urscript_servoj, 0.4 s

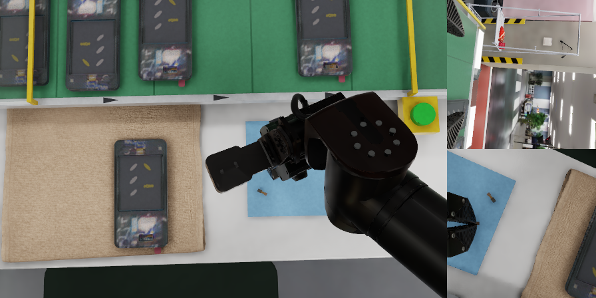R joints -76 -59 101 -99 -4 15 59, 414 -256 22, -6 16 -98, 93 38 0, 0. L joints 21 19 8 -112 25 -2 5, 497 362 165, 100 9 -4, 9 -99 8, 95. Camera 341 -201 840, 12 2 -99, -2 -100 -3
servoj([-1.3239, -1.0235, 1.7698, -1.7217, -0.0655, 0.2631, 1.0338]) # right
rq_move(255) # right
servoj([0.3728, 0.3381, 0.1320, -1.9487, 0.4281, -0.0435, 0.0932]) # left
rq_move(0) # left

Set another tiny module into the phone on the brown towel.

servoj([-1.3279, -1.0297, 1.7699, -1.7336, -0.0654, 0.2680, 1.0363]) # right
rq_move(218) # right
